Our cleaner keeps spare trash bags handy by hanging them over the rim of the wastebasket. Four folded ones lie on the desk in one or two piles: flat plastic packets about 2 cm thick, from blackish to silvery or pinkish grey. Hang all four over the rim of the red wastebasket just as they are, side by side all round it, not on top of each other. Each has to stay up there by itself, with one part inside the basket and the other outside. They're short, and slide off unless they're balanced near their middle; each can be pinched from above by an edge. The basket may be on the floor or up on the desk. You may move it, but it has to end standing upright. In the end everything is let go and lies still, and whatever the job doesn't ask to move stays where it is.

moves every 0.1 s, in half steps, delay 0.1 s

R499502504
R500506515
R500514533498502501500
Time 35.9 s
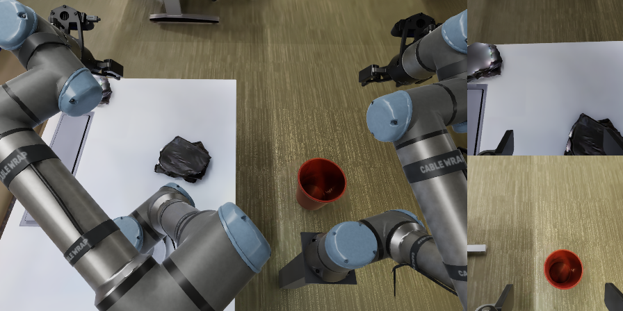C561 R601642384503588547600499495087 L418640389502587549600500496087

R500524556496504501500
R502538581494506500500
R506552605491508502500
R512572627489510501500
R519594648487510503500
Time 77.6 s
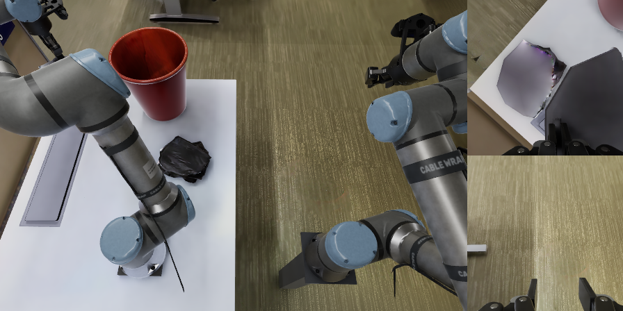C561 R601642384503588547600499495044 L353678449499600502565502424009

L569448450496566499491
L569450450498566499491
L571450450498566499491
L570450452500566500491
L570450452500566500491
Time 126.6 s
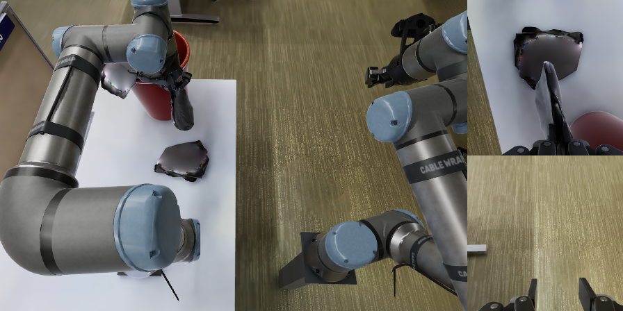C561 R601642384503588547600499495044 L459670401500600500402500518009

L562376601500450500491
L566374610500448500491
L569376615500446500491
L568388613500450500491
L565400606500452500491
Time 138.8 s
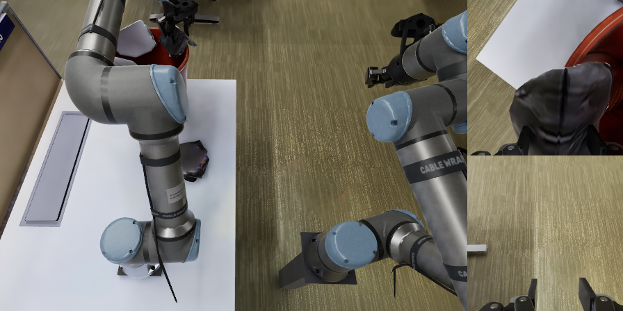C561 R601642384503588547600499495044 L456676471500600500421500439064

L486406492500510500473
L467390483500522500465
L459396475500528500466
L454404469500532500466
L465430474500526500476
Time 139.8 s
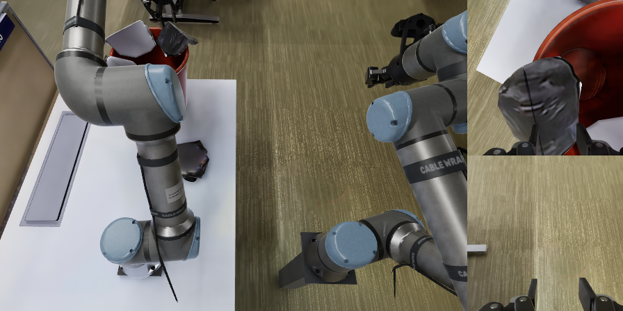C561 R601642384503588547600499495044 L450657466500600500412500453041

L498496499
hold
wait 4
L503500495
L509500482500506500500
L517498459500512500500
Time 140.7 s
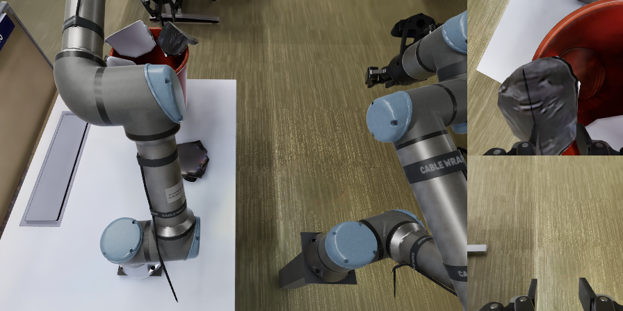C561 R601642384503588547600499495044 L450656466500600500412500453041

L527500429500520500500
L537500398500530500500
L543506367500536500500
L548514339500544500500
L553526313500548500500
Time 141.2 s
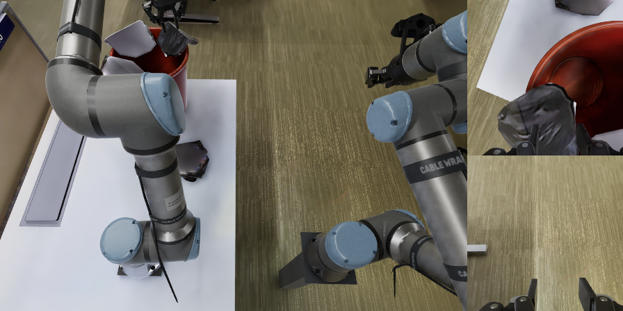C561 R601642384503588547600499495044 L453656455500600500407500463041

L554540293500552500500
L552554278500554500500
L548570269500556500500
L543584265498556499500
L537594270498554499500
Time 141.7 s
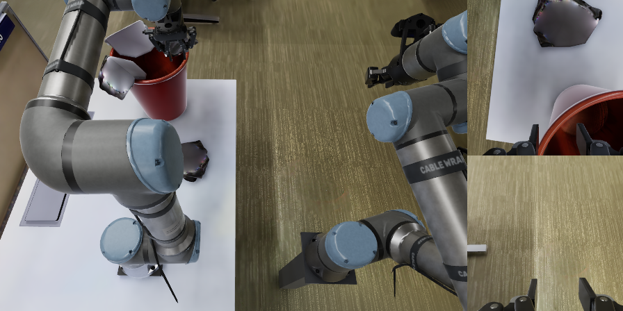C561 R601642384503588547600499495044 L461661424500600500401500489041

L532602281498552499500
L527602300500546500500
L521598326500540500500
L517584358500534500500
L511566393500524500500
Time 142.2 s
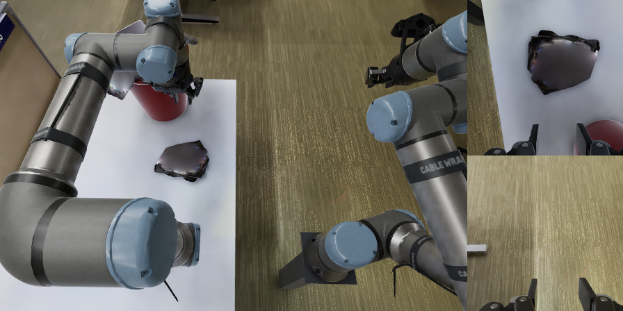C561 R601642384503588547600499495044 L466675393500600500401500514041

L508544432500516500500
L504528460500510500500
L503516480
L503508490
L502506494
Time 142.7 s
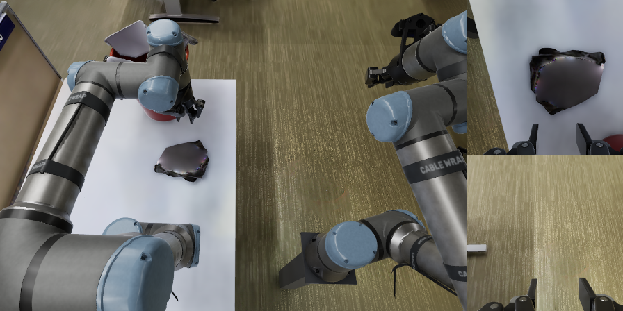C561 R601642384503588547600499495044 L467681382500600500402500522041

L501504496
hold
hold
hold
hold
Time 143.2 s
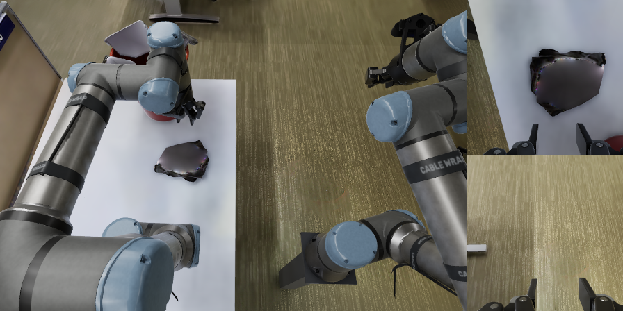C561 R601642384503588547600499495044 L467682382500600500403500523041

hold
L496508507
L482536520
L461578537500504500500
L435626551500506500500
L411670557500508500500
L389702552500510500500
L377722536500512500500
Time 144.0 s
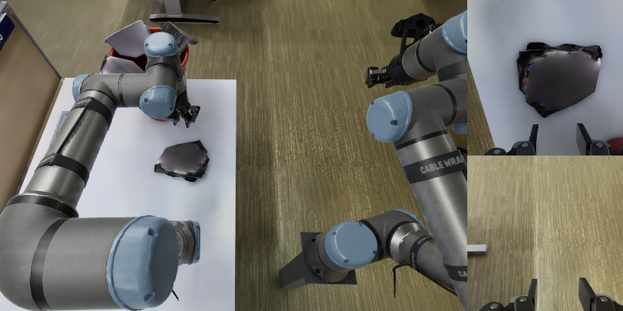C561 R601642384503588547600499495044 L460695387500600500403500525041

L401676522500510500500
L400674503498510499500
L405666485498510499500
L408660474500510500500
L418642466500508500500
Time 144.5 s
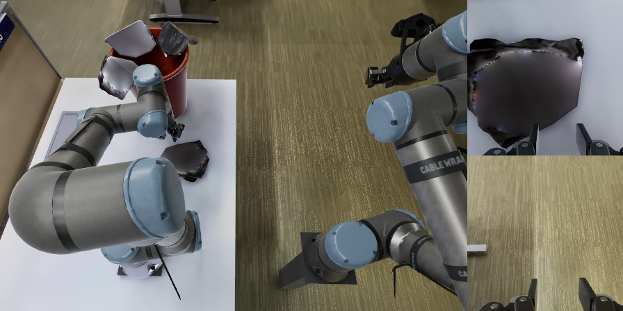C561 R601642384503588547600499495044 L444724391500600500405500531041

L438610467500506500500
L459572475
L477542484
L488522491
L493510496
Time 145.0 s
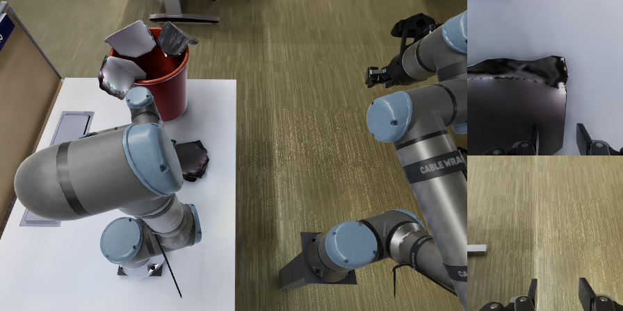C561 R601642384503588547600499495044 L436739387500600500406500534041

L497506497
L496502499
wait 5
L502502501
L502504501
L502506501499498502500
L502506501
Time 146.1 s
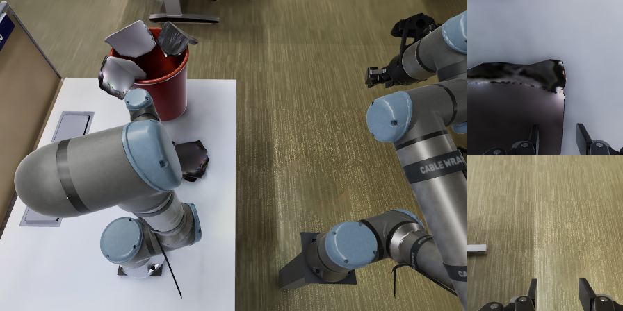C561 R601642384503588547600499495044 L435740386500600500406500534041

L502508501
L500508500
L500508500
L500508500
L500508500
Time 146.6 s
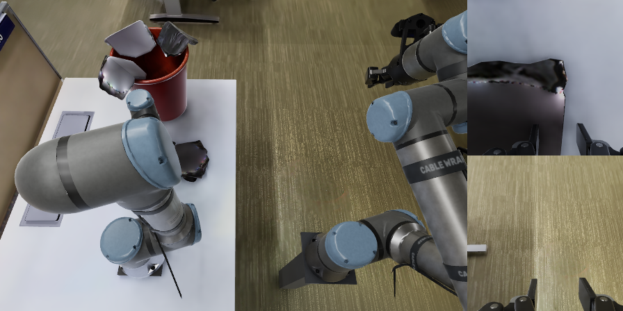C561 R601642384503588547600499495044 L435741386500600500406500533041

L500510500
L501510498
L502510499
L502508499
L500508500
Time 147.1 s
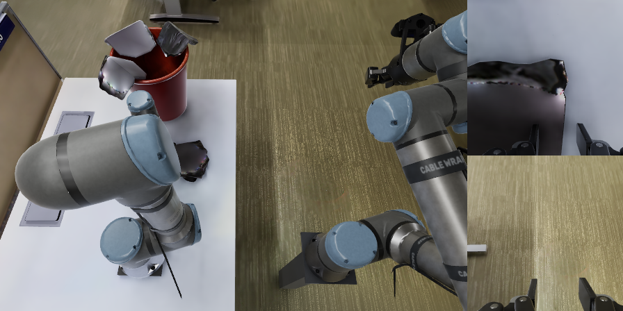C561 R601642384503588547600499495044 L435743386500600500406500533041

L500508500
L500508500
L500500500
L500500500
L500498500
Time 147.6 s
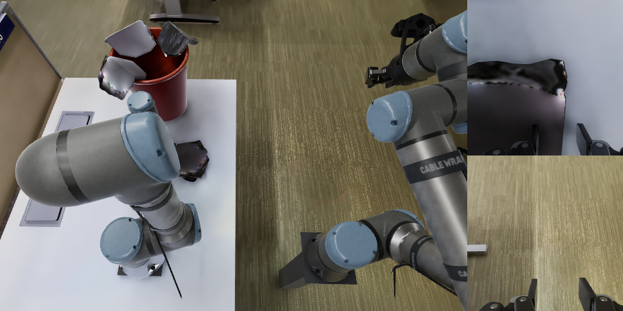C561 R601642384503588547600499495044 L435743386500600500406500533041

L501496498
L500494500
L500494500
L500492500500500500481
L499492502500500500481
L499494502500500500460
L499496502500500500460
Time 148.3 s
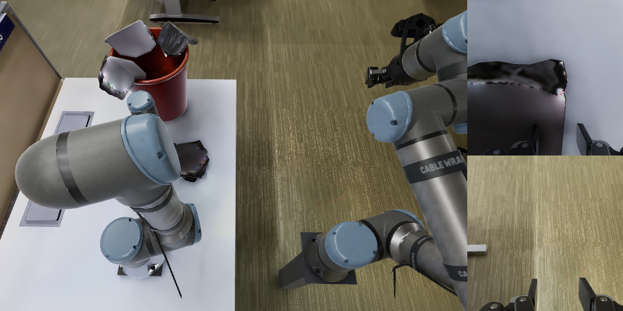C561 R601642384503588547600499495044 L435743386500600499406500533036

L499496502502500501468
L499496502502500501478
L499498502502500501487
L499498502500500500491
L500500500500500500491
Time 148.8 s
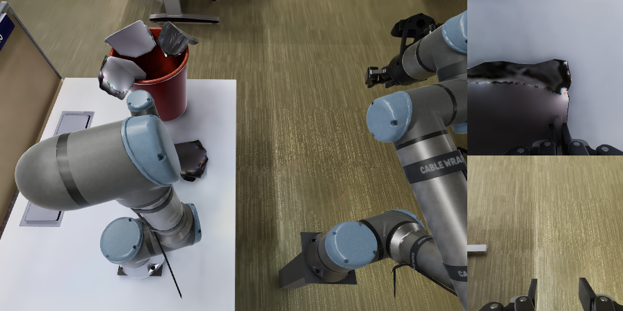C561 R601642384503588547600499495044 L435742386500600500406500533009

L501502498500500500491
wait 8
L509468498
L518436496
L529394491
L538364489
L543342486
L545330485501502498491
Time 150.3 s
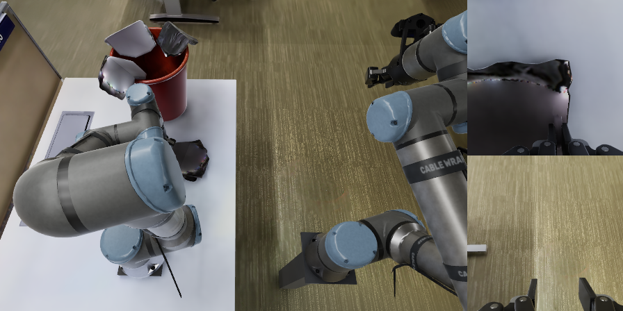C561 R601642384503588547600499495044 L438732385500600500406500533009

L547324485501510498491
L538364489500510500491
L539364492500516500491
L544364507500520500491
L550352521500526500491
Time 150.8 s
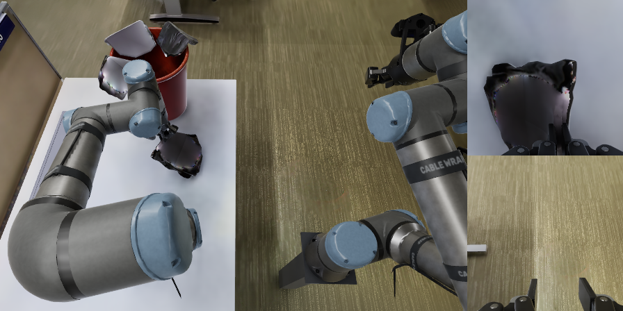C561 R601642384503588547600499495044 L444709384500600500407500536009

L555344541500528500491
L558342556500530500491
L558344571500532500491
L560346580500532500491
L545384564500524500491
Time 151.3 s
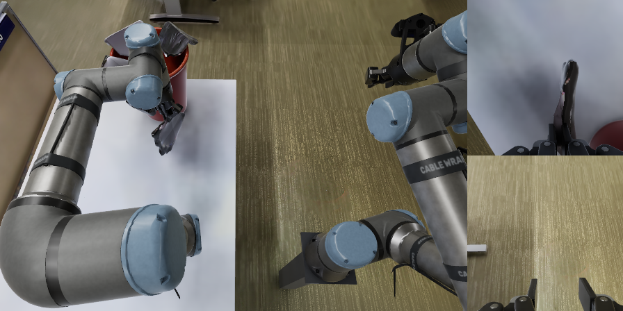C561 R601642384503588547600499495044 L452687390500600500413500549009

L544386569500524500491
L542386577500524500491
L543378590500528500491
L544370600500530500491
L540374601500530500491
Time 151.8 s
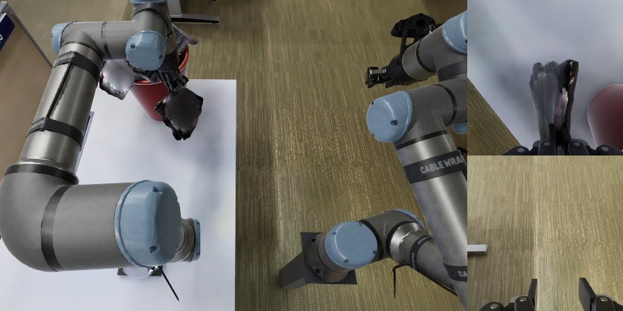C561 R601642384503588547600499495044 L458668402500600500420500561009

L534382600500528500491
L525400587500524500491
L519414577500520500491
L512440555500514500491
L507462535500508500491
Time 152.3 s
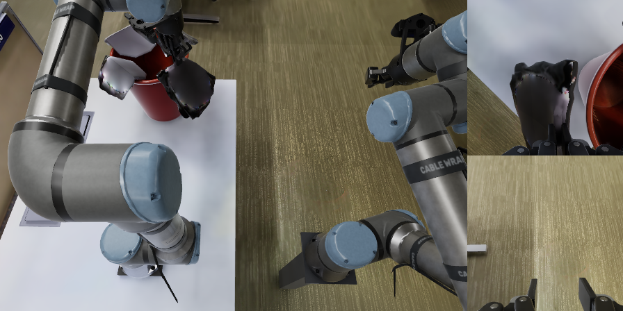C561 R601642384503588547600499495044 L463652416500600500429500571009

L505480520
L504490509
L503494503
L502496501
hold
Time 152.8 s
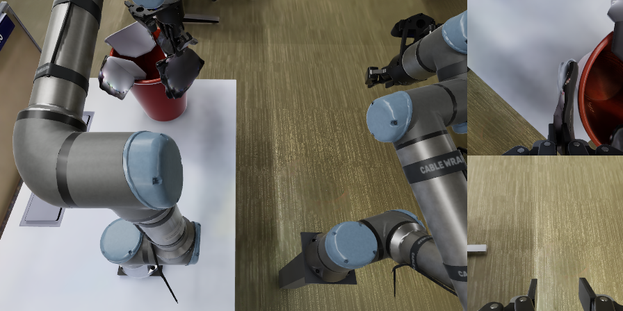C561 R601642384503588547600499495044 L463648419500600500431500573009

hold
hold
hold
hold
hold
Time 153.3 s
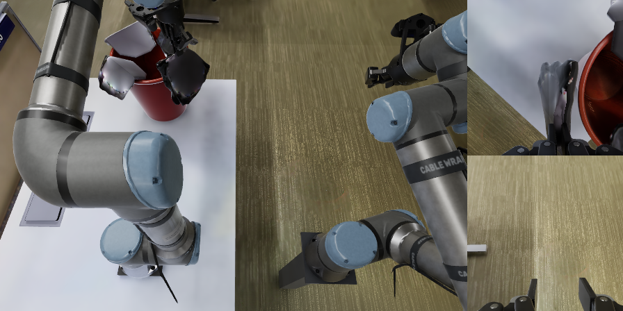C561 R601642384503588547600499495044 L464648419500600500431500573009

hold
hold
hold
hold
hold
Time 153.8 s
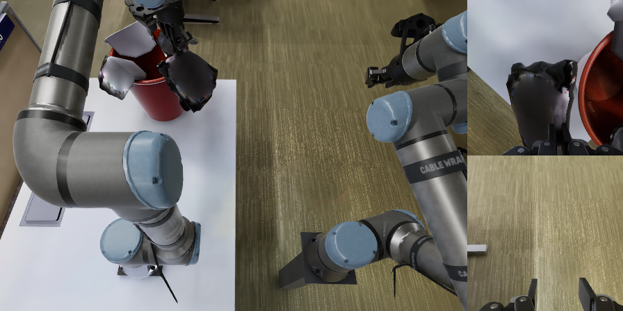C561 R601642384503588547600499495044 L464648419500600500431500573009

hold
hold
hold
hold
hold
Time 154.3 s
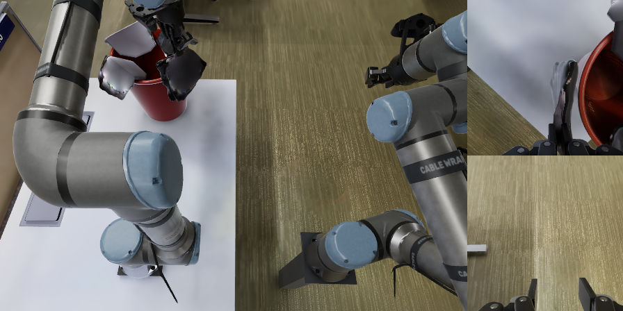C561 R601642384503588547600499495044 L463648419500600500431500573009

hold
hold
hold
hold
hold
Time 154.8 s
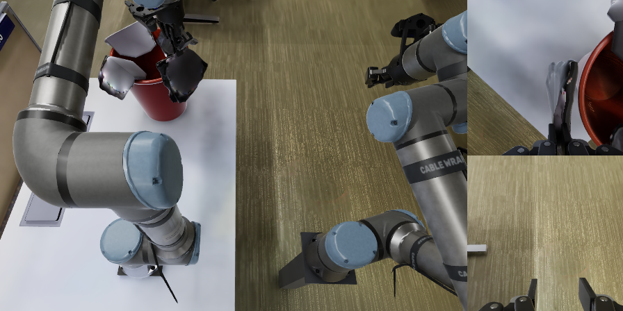C561 R601642384503588547600499495044 L463648419500600500431500573009

hold
hold
hold
hold
hold
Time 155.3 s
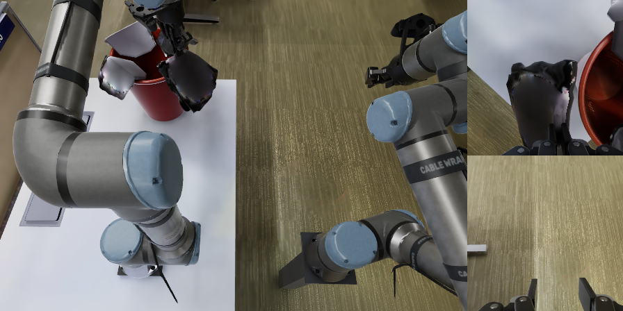C561 R601642384503588547600499495044 L463648419500600500431500573009

hold
hold
hold
hold
hold
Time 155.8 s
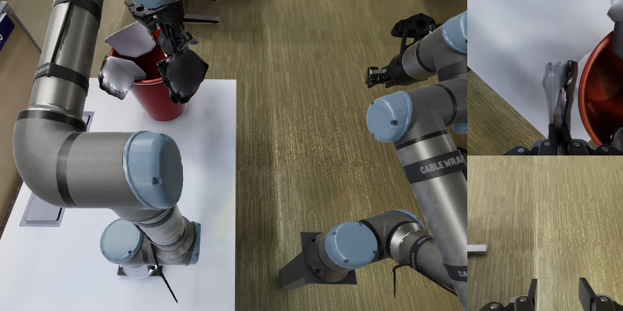C561 R601642384503588547600499495044 L463648419500600500431500573009

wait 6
L492504508
L483508516
L477510525
L471512532
L469514533
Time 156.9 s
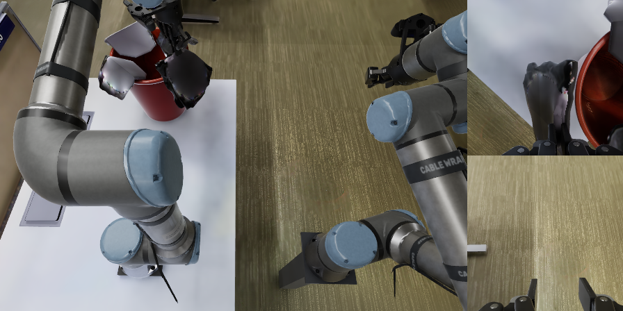C561 R601642384503588547600499495044 L462649421500600500431500573009

L474510526
L474510526
L474510528
L472512530
L469514533
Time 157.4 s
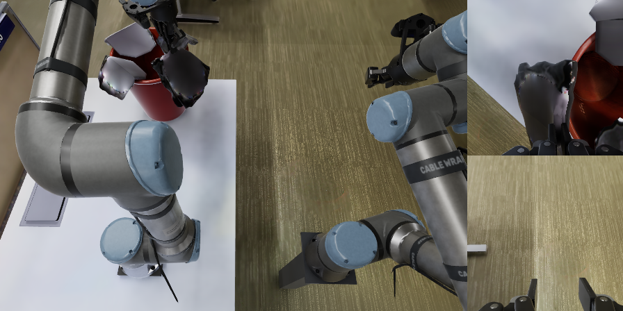C561 R601642384503588547600499495044 L458650425500600500431500573009

L466514535
L474512526
L474512526
L474512528
L472514530
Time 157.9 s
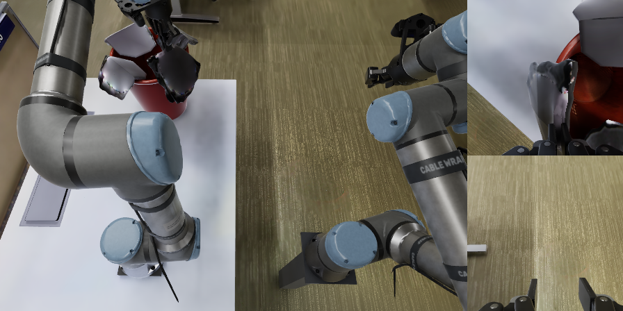C561 R601642384503588547600499495044 L453652429500600500431500573009

L469514533
L467516533
L474512526
L474516526
L474518526
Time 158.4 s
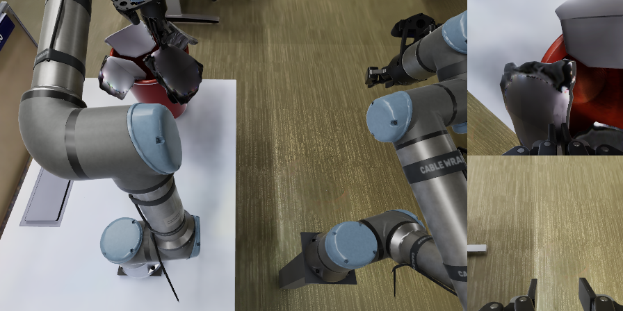C561 R601642384503588547600499495044 L449654434500600500431500573009

L474522528
L472524528
L472526530
L477520523
L478524521
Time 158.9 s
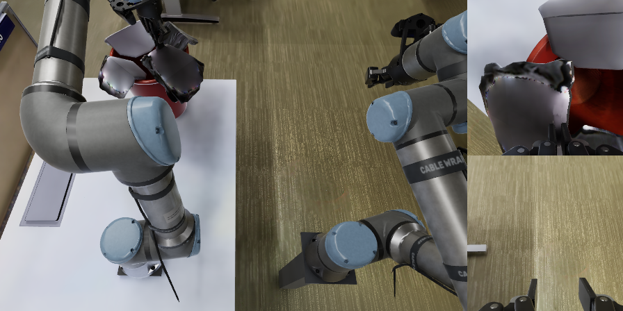C561 R601642384503588547600499495044 L445657438500600500431500573009

L480528520
L480534522
L478540521
L478542521
L483532516
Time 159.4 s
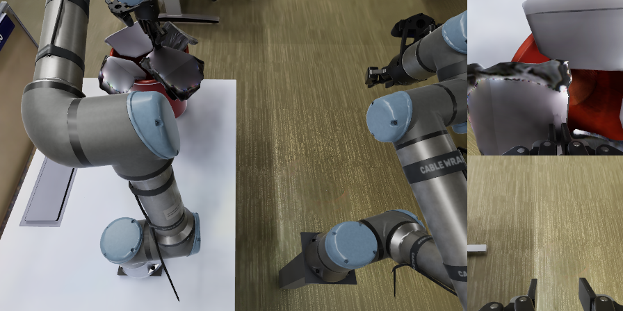C561 R601642384503588547600499495044 L442661441500600500431500573009

L484534514
L484534514
L483538516
L483542518
L483544518
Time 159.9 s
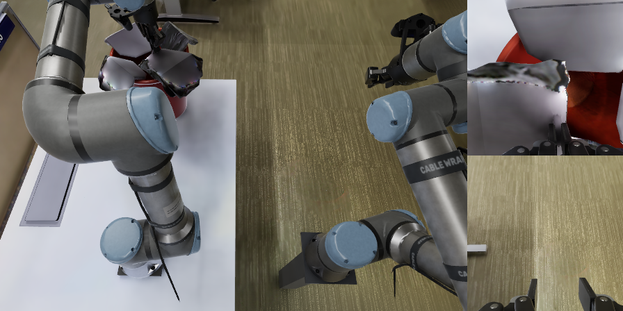C561 R601642384503588547600499495044 L440666443500600500431500573009

L486536515
L489530510
L492524506
L495518503
L498512501
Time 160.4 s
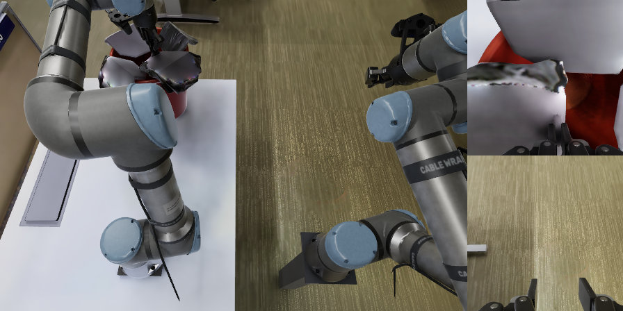C561 R601642384503588547600499495044 L438670445500600500431500573009

L498508501500502500514
L500506500500502500513
L500504500500502500513
L500504500500500500513
L500502500500500500510
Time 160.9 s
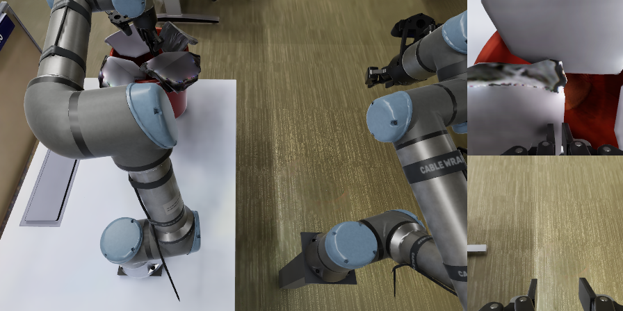C561 R601642384503588547600499495044 L437672445500600500432500573017

hold
hold
hold
hold
hold
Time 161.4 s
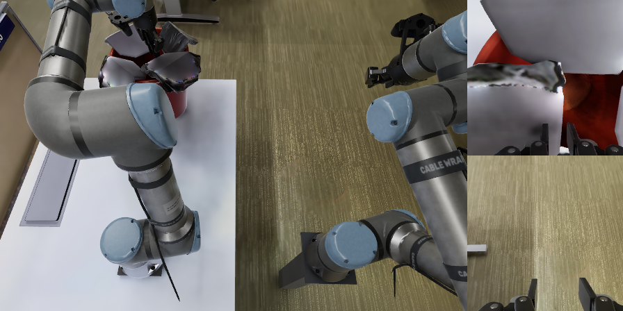C561 R601642384503588547600499495044 L437672445500600500432500573022

hold
hold
L517484482500498500540
L534468464500498500540
L557444440500496500540
L576426423500496500540
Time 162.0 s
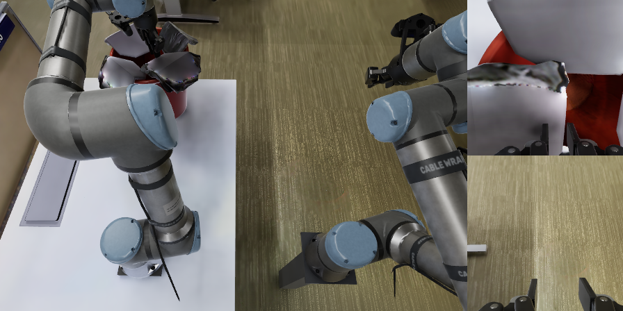C561 R601642384503588547600499495044 L439670444500600500431500572027

L571442426500496500540
L562464436500498500540
L551486447500498500526
L543500455500498500525
L539508461500498500520
